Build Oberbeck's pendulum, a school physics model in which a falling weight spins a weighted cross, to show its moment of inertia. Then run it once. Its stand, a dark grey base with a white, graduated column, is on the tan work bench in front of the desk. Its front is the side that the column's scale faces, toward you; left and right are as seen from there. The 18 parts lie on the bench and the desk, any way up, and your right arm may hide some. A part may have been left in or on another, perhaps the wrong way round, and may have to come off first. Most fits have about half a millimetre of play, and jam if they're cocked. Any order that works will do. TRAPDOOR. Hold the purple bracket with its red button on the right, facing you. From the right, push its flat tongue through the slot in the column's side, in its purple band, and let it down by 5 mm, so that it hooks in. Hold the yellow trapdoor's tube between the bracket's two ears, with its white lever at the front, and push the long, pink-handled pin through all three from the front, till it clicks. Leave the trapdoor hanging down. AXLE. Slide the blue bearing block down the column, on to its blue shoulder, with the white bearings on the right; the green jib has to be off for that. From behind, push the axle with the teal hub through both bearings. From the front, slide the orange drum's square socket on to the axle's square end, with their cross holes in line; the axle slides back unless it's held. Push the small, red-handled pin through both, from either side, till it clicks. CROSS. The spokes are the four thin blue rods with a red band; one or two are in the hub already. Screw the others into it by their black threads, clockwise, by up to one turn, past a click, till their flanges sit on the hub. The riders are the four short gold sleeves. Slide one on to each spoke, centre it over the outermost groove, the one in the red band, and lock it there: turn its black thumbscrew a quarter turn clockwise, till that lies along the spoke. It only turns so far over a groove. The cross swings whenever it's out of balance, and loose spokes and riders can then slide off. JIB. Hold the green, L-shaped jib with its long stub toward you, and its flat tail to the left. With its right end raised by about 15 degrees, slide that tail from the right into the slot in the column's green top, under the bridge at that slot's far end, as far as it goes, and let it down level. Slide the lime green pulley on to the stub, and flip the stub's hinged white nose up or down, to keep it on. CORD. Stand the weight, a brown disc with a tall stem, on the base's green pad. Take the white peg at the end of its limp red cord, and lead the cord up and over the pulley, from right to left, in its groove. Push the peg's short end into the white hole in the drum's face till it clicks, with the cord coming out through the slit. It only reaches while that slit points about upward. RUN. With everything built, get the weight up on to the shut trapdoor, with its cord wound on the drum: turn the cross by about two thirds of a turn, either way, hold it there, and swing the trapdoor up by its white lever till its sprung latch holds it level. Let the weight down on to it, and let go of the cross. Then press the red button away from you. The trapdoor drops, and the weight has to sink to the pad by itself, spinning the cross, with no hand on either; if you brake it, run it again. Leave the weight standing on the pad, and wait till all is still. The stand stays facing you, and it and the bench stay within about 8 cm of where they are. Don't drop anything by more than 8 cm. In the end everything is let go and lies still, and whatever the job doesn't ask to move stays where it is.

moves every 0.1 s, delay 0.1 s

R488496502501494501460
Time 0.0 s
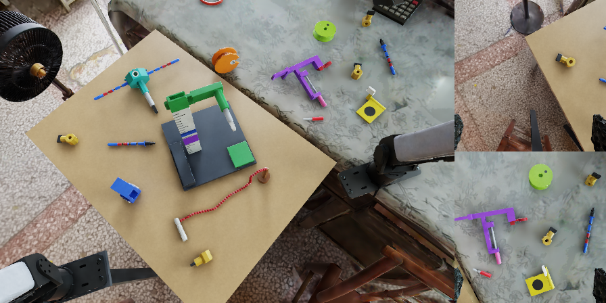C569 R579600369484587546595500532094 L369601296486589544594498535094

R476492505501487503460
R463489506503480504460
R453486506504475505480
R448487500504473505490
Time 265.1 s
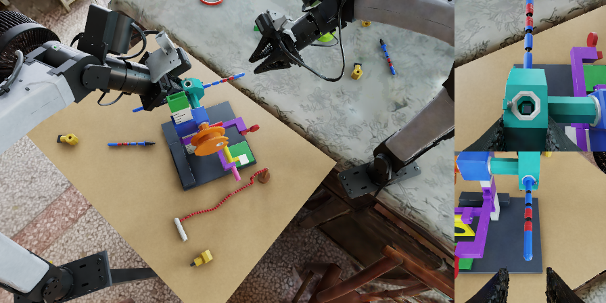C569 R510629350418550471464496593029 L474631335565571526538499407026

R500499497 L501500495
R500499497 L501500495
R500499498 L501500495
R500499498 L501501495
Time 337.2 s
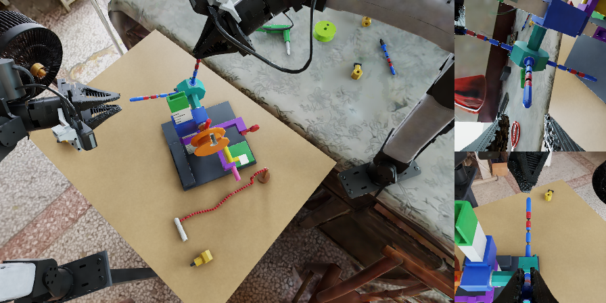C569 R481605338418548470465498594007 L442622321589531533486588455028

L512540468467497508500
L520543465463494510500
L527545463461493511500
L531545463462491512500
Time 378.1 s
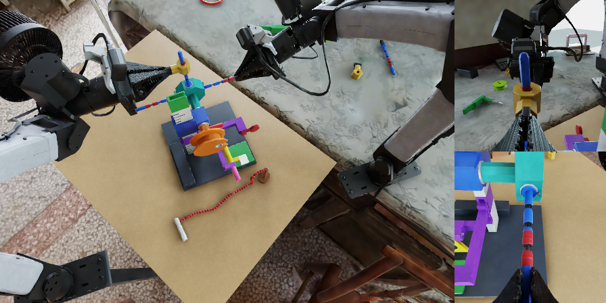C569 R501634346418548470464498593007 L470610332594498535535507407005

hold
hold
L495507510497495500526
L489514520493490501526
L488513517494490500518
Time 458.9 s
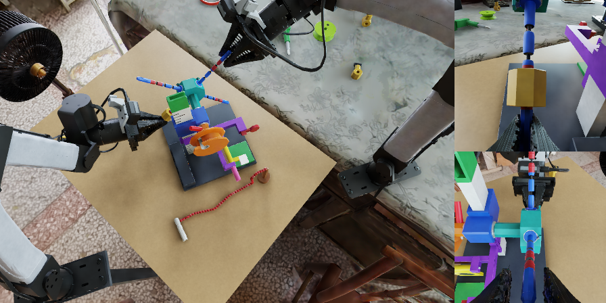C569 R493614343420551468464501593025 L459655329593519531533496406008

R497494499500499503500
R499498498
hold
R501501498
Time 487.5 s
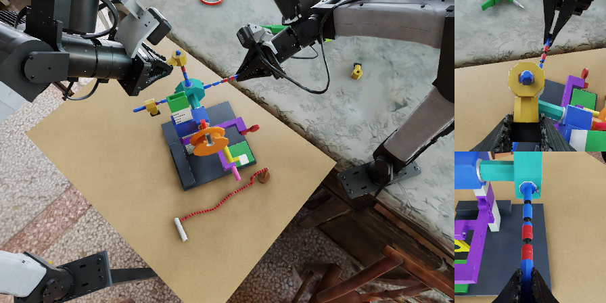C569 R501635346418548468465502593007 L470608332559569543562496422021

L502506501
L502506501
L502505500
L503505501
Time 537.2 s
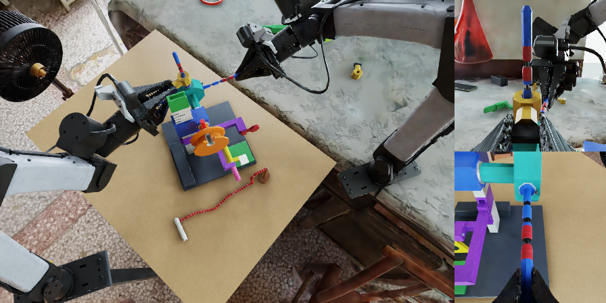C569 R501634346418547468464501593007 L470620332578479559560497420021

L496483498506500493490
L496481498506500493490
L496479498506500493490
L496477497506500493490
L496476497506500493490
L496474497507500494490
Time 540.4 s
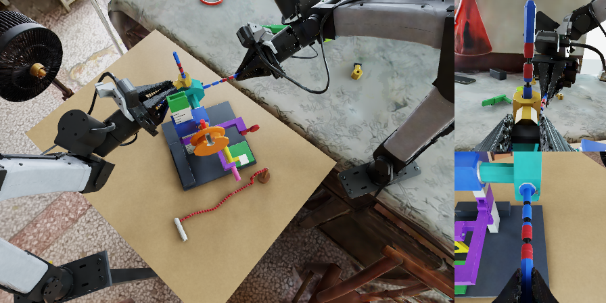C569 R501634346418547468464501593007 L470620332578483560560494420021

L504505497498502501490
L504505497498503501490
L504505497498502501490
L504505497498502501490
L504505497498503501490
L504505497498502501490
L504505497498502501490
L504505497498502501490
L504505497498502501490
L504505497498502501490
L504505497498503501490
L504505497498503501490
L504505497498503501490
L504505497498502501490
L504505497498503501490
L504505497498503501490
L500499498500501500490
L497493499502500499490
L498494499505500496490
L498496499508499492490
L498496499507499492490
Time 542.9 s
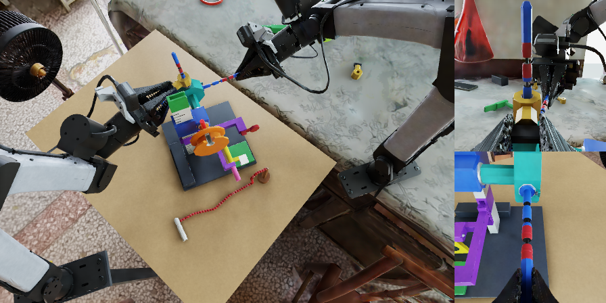C569 R501634346418547468464501593007 L469620332578479559560496420021

L498492499503500495490
L498490499503500494490
L498488499503500494490
L498486499504500494490
L498484499504500494490
L498483498504500494490
L498481498504500494490
L498479498504500494490
L498477498504500494490
L498476498504501494490
L497474498504500494490
L497472498504500494490
L497471498505500494490
L497469498506500494490
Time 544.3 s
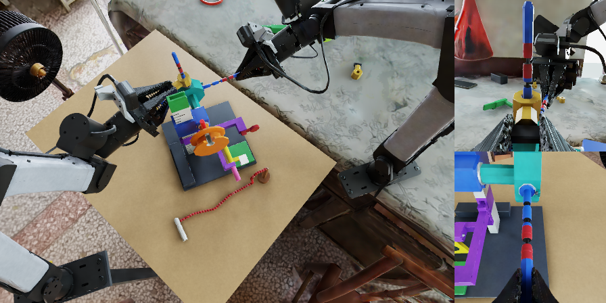C569 R501634346418547468464501593007 L469620332578480560560494420021

L497467498507500494490
L497466498507500494490
L497464498508500493490
L497462498508500493490
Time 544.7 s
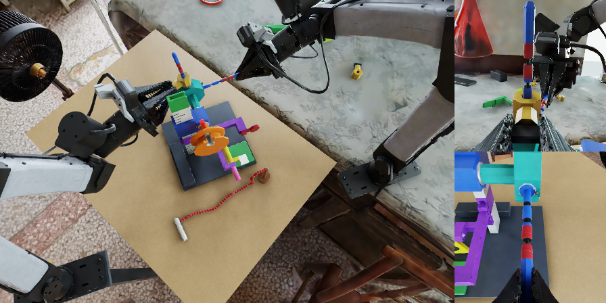C569 R501634346418547468464501593007 L469620332578482560560493420021

L496461497509500493490
L496461497509500493490
L496461497510500493490
L496461497510500492490
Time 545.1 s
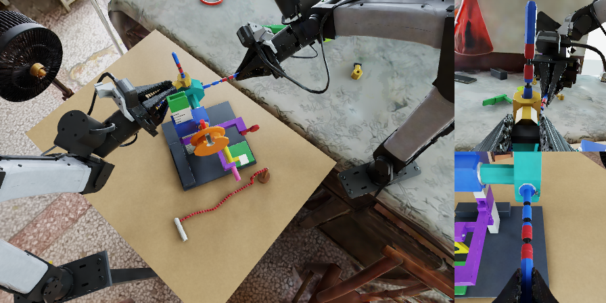C569 R501634346418547468464501593007 L469620332578483561560493421021

L497461497510500492490
L496461497510500492490
L496461497511500492490
L496461497511500492490
L496461497511500492490
L496461497511500492490
L496461497511500492490
L496461497511500492490
L496461497511500492490
L496461497511500492490
L496461497511500492490
L500467497509501494490
L503471497507502494490
L505474497506503495490
L507476497505503496490
L508478497504504496490
L509481497503504497490
L511484497502505497490
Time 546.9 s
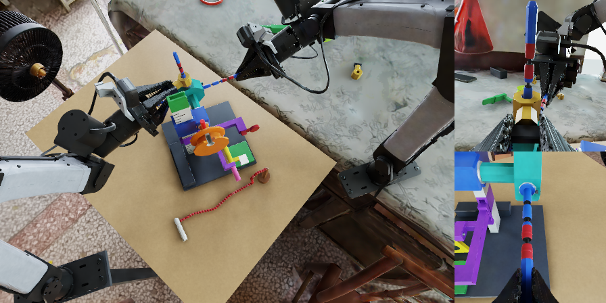C569 R501635346418547468464502593007 L470620332578484561560492421021

L512486497501505498490
L512486497501505498490
R500498500 L511485497502505498490
R500498500 L510485498502504497490
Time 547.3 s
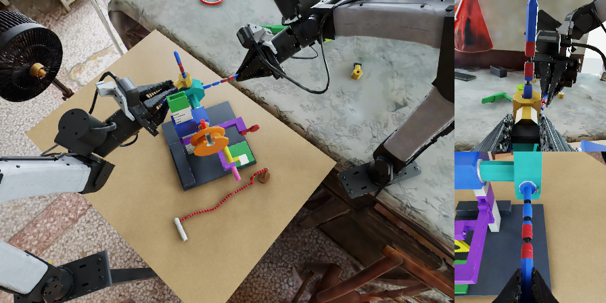C569 R501635346418547468464502593007 L470620332578485561560492421021

R500498500 L510485498502504497490
R500498501 L509485498502504497490
L509485498502504497490
R499498501 L509485498502504497490
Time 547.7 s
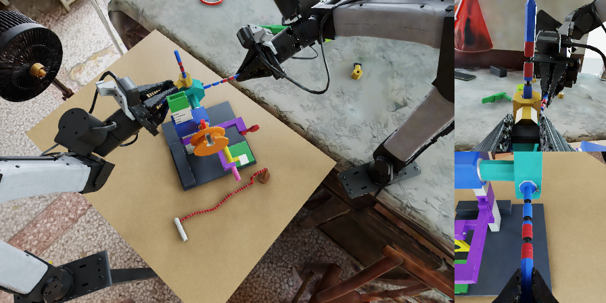C569 R501635346418548468464503593007 L470620332578485561560491421021

R499497501 L508487497502504498490
R498496502 L505489497503503498490
R498495502 L505489497503503498490
R498495502 L504489497503502498490
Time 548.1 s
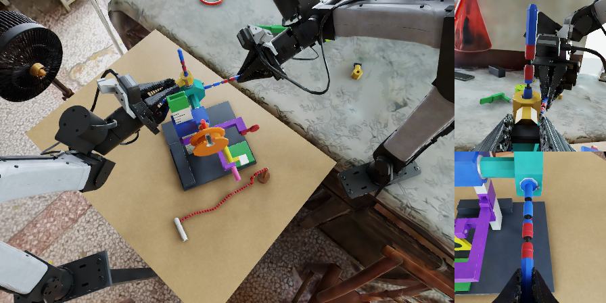C569 R502636346419548467465503593007 L471619332578485560560491420021

R498495502 L504489497503502498490
R498495502 L504489497503502498490
R498495502 L504489497503502498490
R498495502 L504490497503502498490
R498496502 L504490497503502498490
R498496501 L504490497503502498490
R498496501 L504490497503502498490
R499496501 L504490497503502498490
R499496501 L504490497503502498490
R499496501 L504490497503502498490
R498496501 L504490497503502498490
R498496501 L504490497503502498490
R499496501 L504490497503502498490
R499496501 L504490497503502498490
R499496501 L504490497503502498490
R498497501 L504490497503502498490
R499497501 L504490497503502498490
R499497501 L504490497503502498490
R499497501 L504490497503502498490
R499497501 L502492498502501501509
R499497501 L499494498501501503500
R499497501 L497497499500500506500
R499497501 L497498499501500506500
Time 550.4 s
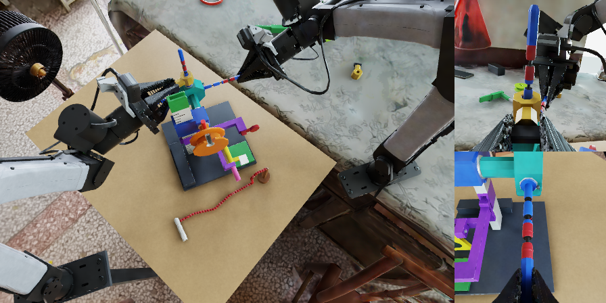C569 R502636346419548468465503593007 L471619332579488561560489420021

R499497500 L497498499501500508500
R499497500 L497499500501501510500
R499497500 L498500500500501512500
R499497500 L498501499499501513500
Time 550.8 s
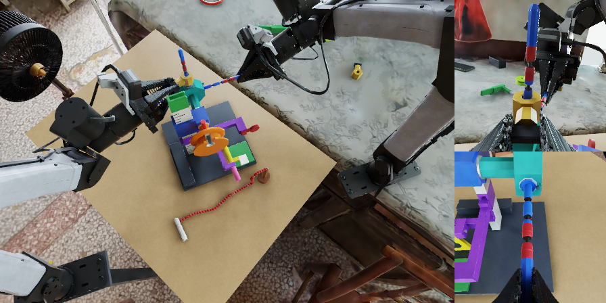C569 R502636346419548468465503593007 L471619332579495561560491421021

R499498500 L499501498500502510500
R499497501 L498501499501501507500
R499498500 L498501499502501504500
R499498500 L498501499502501503500
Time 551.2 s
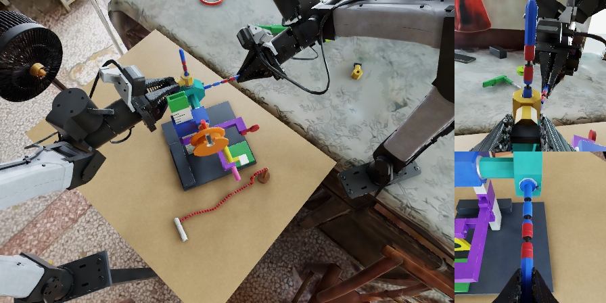C569 R501636346418548468465503593007 L471619332579502561561493421021

R499498500 L497501499503501502500
R499498500 L497501500503501502500
L498501499502502502500
L499501498
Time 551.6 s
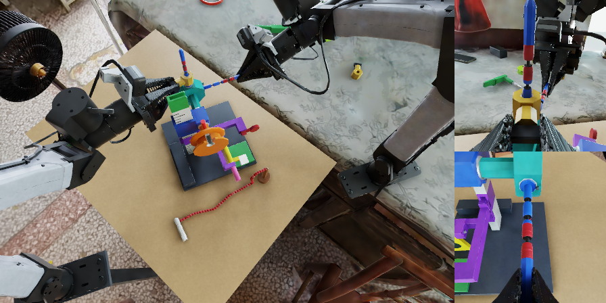C569 R501636346418548468465503593007 L471619332580502560560495420021

L499501498
hold
hold
hold
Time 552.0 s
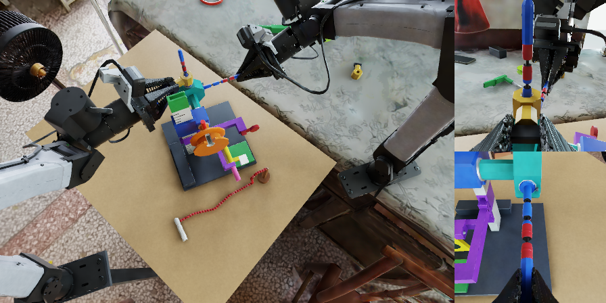C569 R501635346418548468465502593007 L471619332580502560560496420021

hold
L500498499502500498490
L499496499504499496490
L499496499503499497490
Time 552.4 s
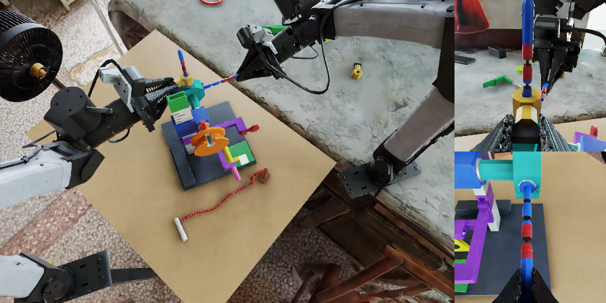C569 R501635346418548468465502593007 L471619332580502559560496420021

L500497499502499498490
L500494500
L500491500
L499488500
L500485500
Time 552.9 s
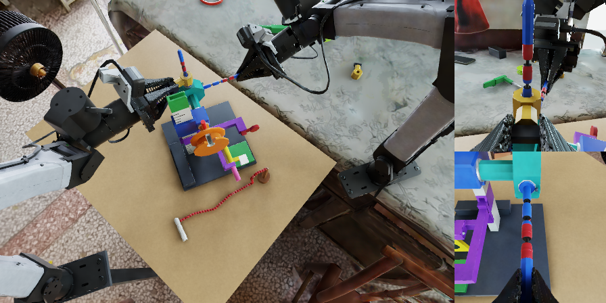C569 R501635346418548468464501593007 L471619332580502559560496420021

L500482500502499498490
R502501499 L500479500502499497490
R502501499 L500476500503499497490
R502502499 L500473500504499497490
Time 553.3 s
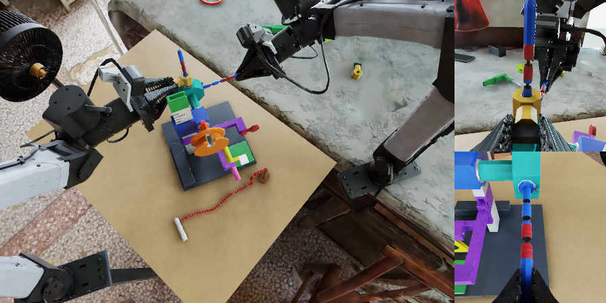C569 R501635346418547468464501593007 L471619332580504559560495420021

R502502499 L500470500505499496490
R502502499 L500467500506499495490
R502502499 L500466500507499495490
R502502499 L500467500507499494490
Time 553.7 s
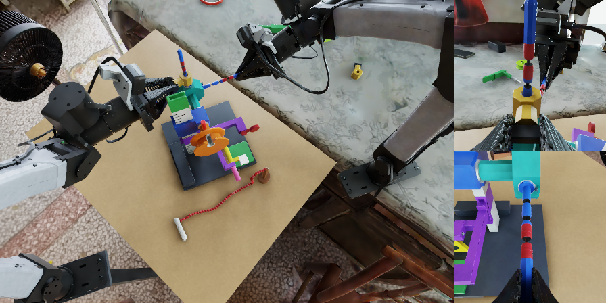C569 R501635346418547468464501593007 L471619332580507559560494420021

R501502499 L499466500508499494490
R501502498 L499466500508499494490
R501501498 L500466500508499494490
R501502499 L500466500508499494490
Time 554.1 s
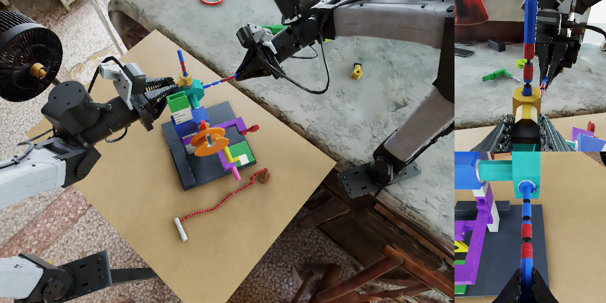C569 R501635346418547468464501593007 L471619332580507559560494420021

R501501499 L500466500508499494490
L500466500508499494490
L499478499510499493490
L499490498511500493490
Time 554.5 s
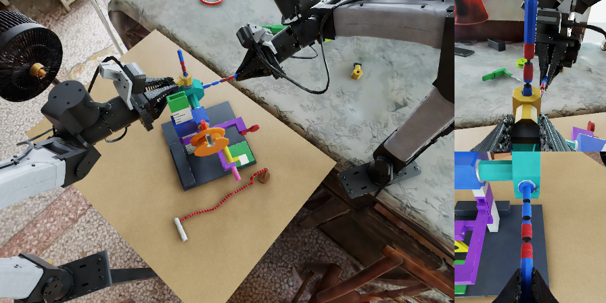C569 R501635346418547468464501593007 L471619332580508559560494420021

L499490498511500493490
L499494499511500492490
L499498499510500491490
R501502499 L500498499509500492490
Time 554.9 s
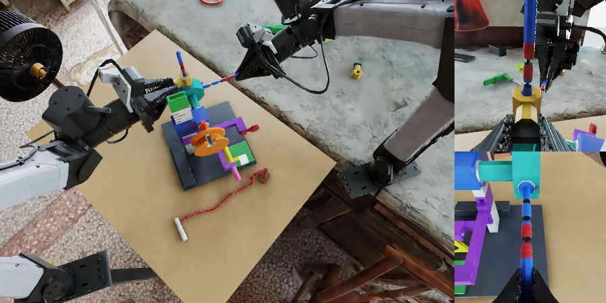C569 R501635346418548468464501593007 L471619331580502559560497420021

L499498500507500493490
L499497500504500495490
L499500500502499496490
L500503500
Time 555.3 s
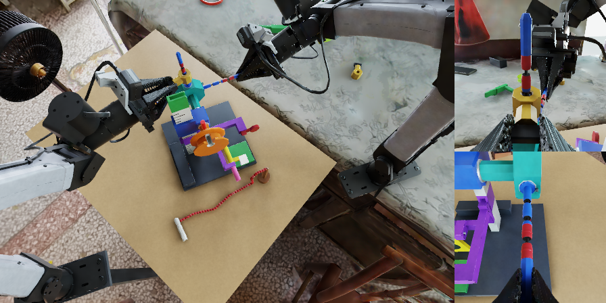C569 R501635346418548468464502593007 L471617331581496559559500419021

L500502500
L499499501499499499490
L499495501
L499491501
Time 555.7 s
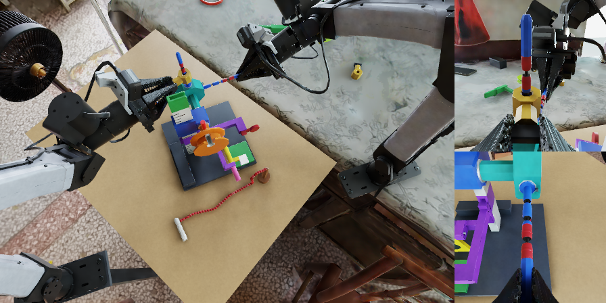C569 R501635346418548468464502593007 L471617331581495559559499419021

L500488501499499500490
L500484501
L500480501499499500490
L500478501
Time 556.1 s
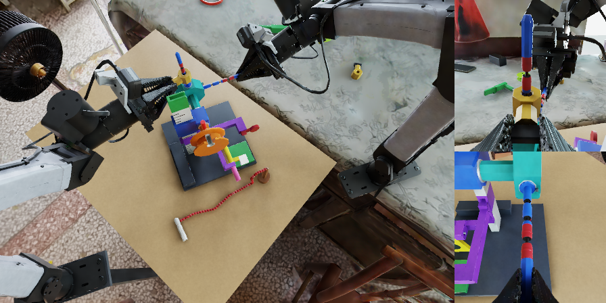C569 R501635346418548468464502593007 L470617331581499559559498419021

L500475501501499500490
L500475501
L500475501503499499490
L500478500504499498490
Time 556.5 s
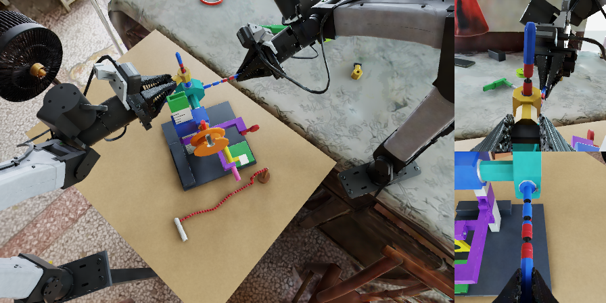C569 R501635346418548468464502593007 L471615331581502559559496419021

L500478500505499498490
L500478500506499497490
L499478500506499497490
L499478500505499497490
L499478500505499497490
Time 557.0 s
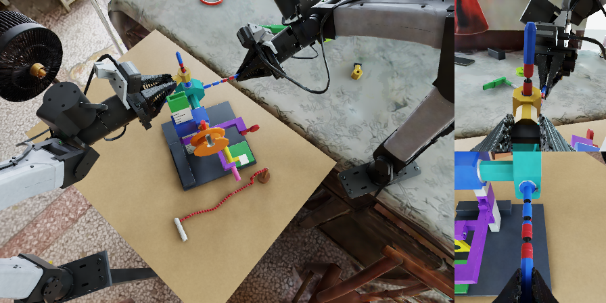C569 R501635346418547468464502593007 L471615331581503559559496419021

L499479500506499498490
L499479501506499497490
L499479501506499497490
L500479500506499497490
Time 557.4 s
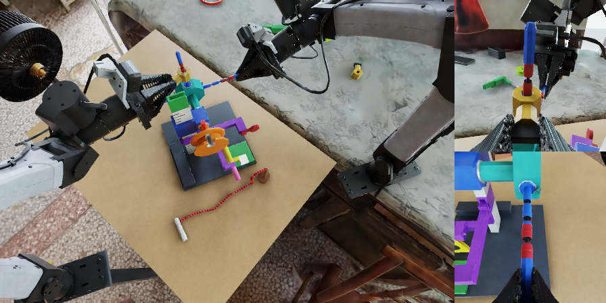C569 R501635346418547468464501593007 L470615331581503559559495420021

L500479500506499497490
L501488500509499496490
L501495501511499494490
L501498501511499494490
L500498501511499494490
L500504501507499495490
L500513501503499498490
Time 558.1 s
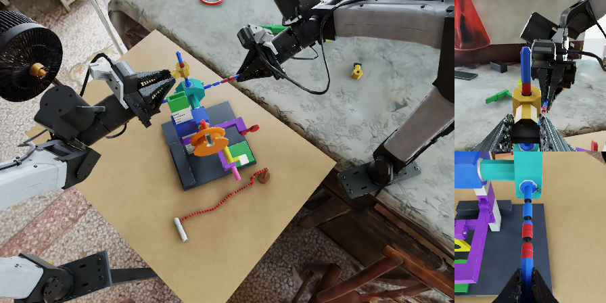C569 R501635346418547468464502593007 L470611331580492559559501419021

L500517501
L501515501
L501514501
L500511501
